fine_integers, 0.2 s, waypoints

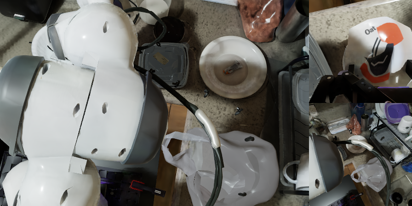R 506 2 101, -3 0 -100, 25 97 -1, 82. Camera 66 -196 1036, 28 3 -96, 12 -99 0
50611,181,10067,-3935,-30868,52,8211

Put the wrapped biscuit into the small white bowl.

51888,583,8952,-4117,-31099,-86,8234
